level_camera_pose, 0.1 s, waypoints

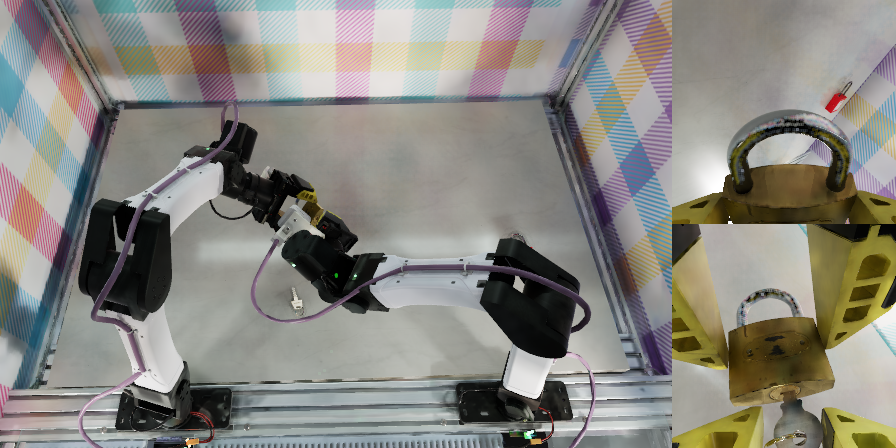R -27 802 476, -16 44 89, 61 -66 43, 23. L -58 811 513, 80 61 0, 50 -65 57, 47. Camera 948, 0 86 51, 100 0 0
R493701369484544589561434543023 L485703378580561500550435557047

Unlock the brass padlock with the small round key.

R493700369484544589561434543056 L486704375579561496552437557002
